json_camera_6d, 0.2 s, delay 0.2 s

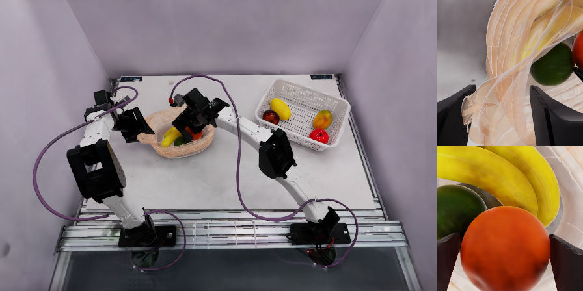R -113 -63 1040, -51 13 85, 55 -71 44, 81. L -285 -44 996, 38 4 92, 82 -47 -32, 51. Camera 949, -2 -51 -86
{"right": {"position": [-0.113, -0.063, 1.040], "rotation": [-0.661, -0.688, -0.299, 0.546, -0.714, 0.437], "gripper": 0.081}, "left": {"position": [-0.285, -0.044, 0.996], "rotation": [-0.420, -0.883, 0.210, 0.823, -0.468, -0.322], "gripper": 0.051}}

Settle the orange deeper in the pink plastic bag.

{"right": {"position": [-0.111, -0.067, 1.028], "rotation": [-0.657, -0.693, -0.297, 0.566, -0.714, 0.413], "gripper": 0.083}, "left": {"position": [-0.286, -0.045, 0.997], "rotation": [-0.435, -0.876, 0.209, 0.819, -0.482, -0.312], "gripper": 0.011}}
